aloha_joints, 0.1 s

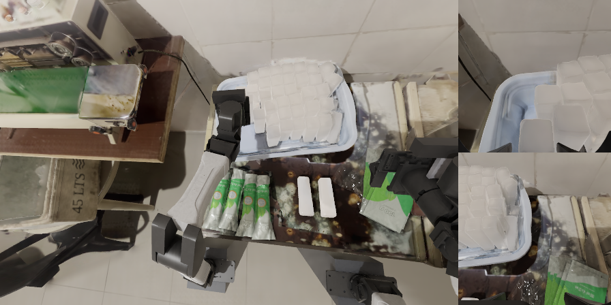R joints -1 72 71 -41 1 0, 335 -259 217, 74 -3 -67, -4 -100 1, 74. L joints -14 116 85 1 -16 -6, 555 150 116, 88 5 -47, 4 -100 -4, 56. Camera 237 40 764, 24 19 -95, 4 -98 -18
[-0.248, 2.021, 1.491, 0.015, -0.274, -0.108, 0.76, -0.016, 1.250, 1.245, -0.724, 0.020, 0.005, 1.00]

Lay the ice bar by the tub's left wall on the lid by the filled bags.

[-0.248, 2.029, 1.497, 0.020, -0.272, -0.084, 0.76, -0.016, 1.250, 1.245, -0.724, 0.020, 0.005, 1.00]
